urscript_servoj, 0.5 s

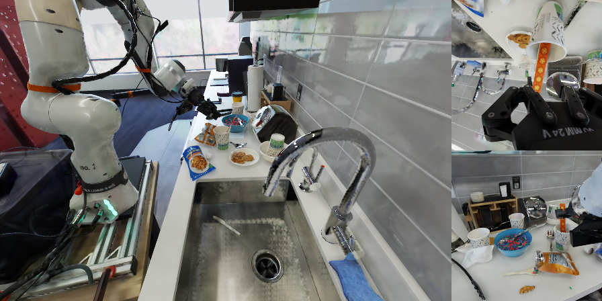R joints 63 16 -6 -129 -64 115 128, 428 316 353, 65 -51 -57, 52 84 -15, 46. Camera 301 -528 715, 15 82 -55, 98 -21 -4
servoj([1.1020, 0.2716, -0.1132, -2.2432, -1.1182, 2.0117, 2.2335])
rq_move(123)

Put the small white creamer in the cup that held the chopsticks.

servoj([0.8975, 0.0627, -0.1124, -2.3542, -0.4111, 2.1996, 1.2121])
rq_move(122)
